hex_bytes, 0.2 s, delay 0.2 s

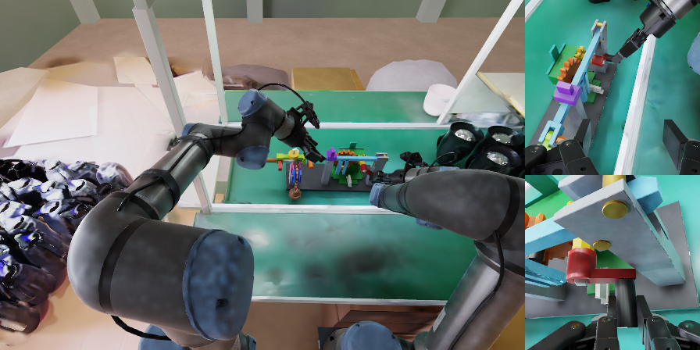R 443 818 670, -38 71 59, 87 49 -4, 19. L 176 600 608, 69 71 15, 22 -1 -98, 64. Camera 914, -1 76 65, 100 1 0

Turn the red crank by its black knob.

7BC7BA859800800800FFF80080080080080080043A
